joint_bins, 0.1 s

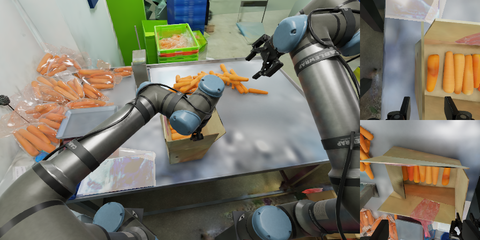R joints -79 -83 -72 -98 116 93, 465 -230 560, 17 46 -87, -96 -14 -26, 88. L joints -124 -82 -100 -86 101 -137, 324 -9 323, 14 17 -97, 96 22 18, 45. Camera -112 24 935, 64 3 -77, 3 -100 -1

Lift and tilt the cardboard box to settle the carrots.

128 128 128 128 128 128 254 128 128 127 129 128 128 130
